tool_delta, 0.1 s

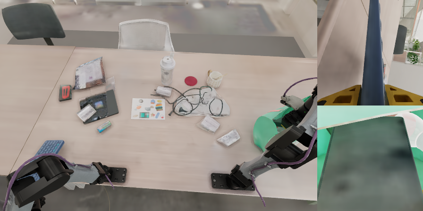R 599 675 331, 18 98 0, 90 -17 40, 82. L -557 801 82, -60 35 72, -23 -94 27, 16. Camera 912, 0 85 53, 100 0 0

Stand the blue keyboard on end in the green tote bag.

R497490509508496501475 L503526495491501498484
